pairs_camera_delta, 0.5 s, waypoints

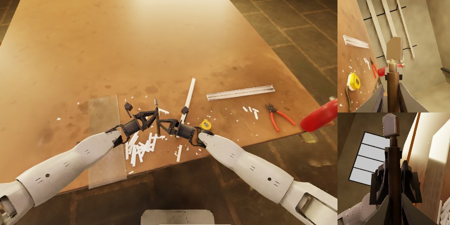R -40 43 731, -94 -34 7, -3 26 97, 14. L -59 5 743, 85 -50 16, 3 -25 -97, 19. Base. Head 0 58. Camera 810, 0 -52 -85

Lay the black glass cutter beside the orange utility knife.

R: position x=+2 y=-1 z=+0 rotation rx=+0.2 ry=+0.2 rz=+0.2 grip=+20 | L: position x=+2 y=-2 z=-2 rotation rx=+0.1 ry=+0.2 rz=+0.1 grip=-19 | base forward=+0 left=+0 turn_left=+0.0 | head pan=+0.0 tilt=+0.2
